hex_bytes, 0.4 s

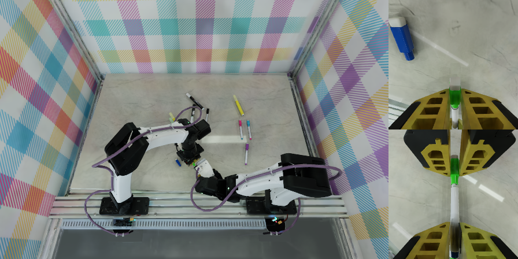R 22 912 293, -39 71 58, 81 -3 58, 8. L -21 910 356, 9 98 -15, 82 2 58, 10. Camera 952, -1 87 50, 100 1 0

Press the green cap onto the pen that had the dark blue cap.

7FA8058037F98087FFFFF801806803802807808FFF
